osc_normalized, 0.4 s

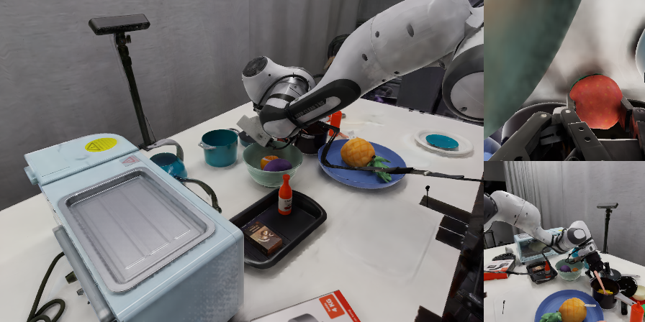R 782 -153 27, 5 -53 -85, 96 -20 18, 44. Camera 312 577 498, 57 -62 -54, -74 -67 -1

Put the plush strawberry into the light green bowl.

[0.006, 0.034, 0.062, 0.000, 0.000, 0.000, 0.91]
